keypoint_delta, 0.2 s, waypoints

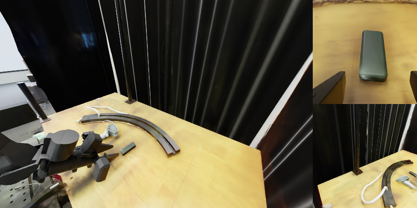R -191 377 274, 61 52 60, 70 0 -71, 51. Camera 421, -1 49 87, 100 2 0

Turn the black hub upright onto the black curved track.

R499501500497499504504499498
